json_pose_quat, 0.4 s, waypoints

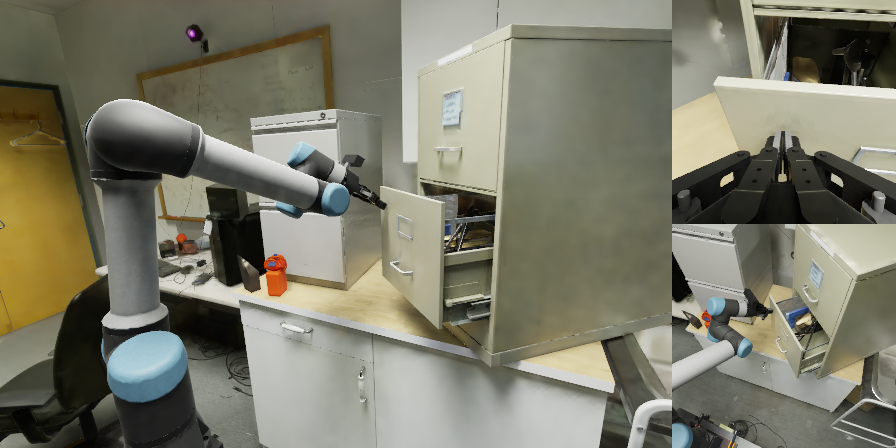R 652 -137 384, 66 -51 -56, -61 -79 1, 1. Camera -228 -553 563, 81 53 -23, 54 -84 -6
{"arm": {"position": [0.652, -0.137, 0.384], "rotation": [0.153, 0.837, -0.282, 0.443], "gripper": 0.001}}

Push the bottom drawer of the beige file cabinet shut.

{"arm": {"position": [0.673, -0.154, 0.386], "rotation": [0.153, 0.834, -0.279, 0.450], "gripper": 0.000}}
